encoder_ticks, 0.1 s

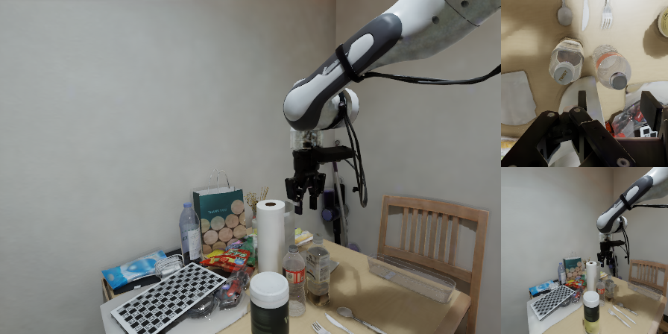R joints 3 14 -7 -107 3 122 -5, 619 -38 314, 1 1 -100, 0 100 1, 57. Camera 175 471 539, 80 -58 -15, -59 -80 -4
2084,2211,1963,830,2085,3438,1993,57

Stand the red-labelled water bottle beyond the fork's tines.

2081,2199,1964,823,2074,3427,1993,57
